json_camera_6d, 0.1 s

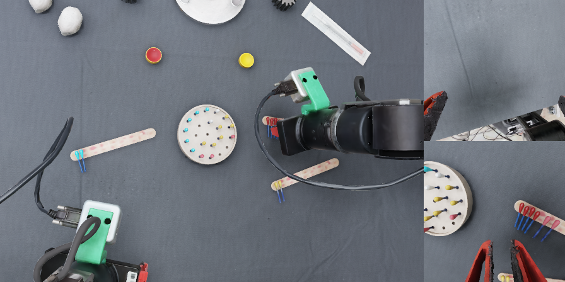R 112 -15 693, -47 -4 88, 85 -26 45, 13. L -142 160 567, -2 -2 100, 98 20 2, 99. Camera 719, 24 -10 -97
{"right": {"position": [0.112, -0.015, 0.693], "rotation": [-0.214, -0.964, -0.159, 0.854, -0.263, 0.448], "gripper": 0.013}, "left": {"position": [-0.142, 0.160, 0.567], "rotation": [0.202, -0.979, -0.014, 0.979, 0.202, 0.019], "gripper": 0.099}}

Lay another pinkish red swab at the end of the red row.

{"right": {"position": [0.081, 0.014, 0.680], "rotation": [-0.266, -0.830, -0.490, 0.774, -0.487, 0.405], "gripper": 0.013}, "left": {"position": [-0.142, 0.160, 0.567], "rotation": [0.202, -0.979, -0.014, 0.979, 0.202, 0.019], "gripper": 0.099}}
